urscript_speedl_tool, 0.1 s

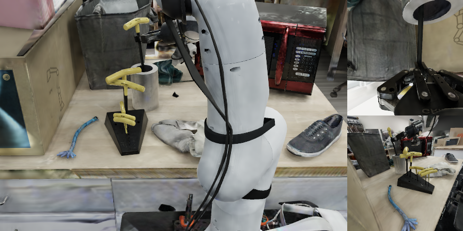R -120 431 1206, -83 31 46, -50 -8 -86, 11. Camera 687, 0 53 85, 100 0 0

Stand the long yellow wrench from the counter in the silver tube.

speedl(in_tool([0.027, -0.004, 0.010, -0.05, 0.09, 0.05]), a=5)
rq_move(254)
